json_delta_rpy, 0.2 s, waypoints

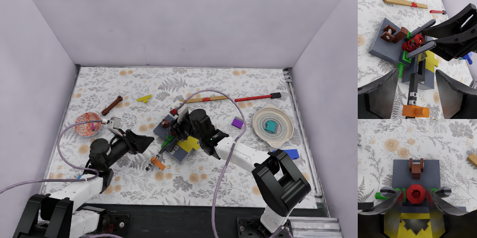R 377 40 104, 53 71 -46, 80 -60 0, 36. L 310 148 130, 75 -63 -19, -34 -62 71, 57. Camera -5 10 909, 46 2 -89, 2 -100 0

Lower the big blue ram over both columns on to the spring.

{"right": {"position": {"x": -15.7, "y": -21.6, "z": -5.1}, "rotation": {"roll": -1.5, "pitch": 1.9, "yaw": -0.1}, "grip": 0.38}, "left": {"position": {"x": -0.2, "y": -0.2, "z": -0.1}, "grip": 0.62}}
